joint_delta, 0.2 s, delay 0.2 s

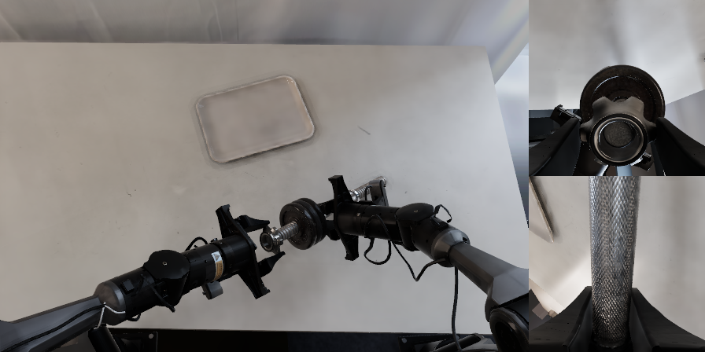R joints 14 89 -34 89 31 6, 268 -75 105, 31 65 -69, -79 -23 -57, 24. L joints -56 71 -29 75 -4 117, 197 22 166, 42 -66 -63, 89 44 13, 55. Camera -14 21 930, 41 1 -91, 1 -100 -1

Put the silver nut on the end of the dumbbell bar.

R497497493500508519476 L500496500514503489483
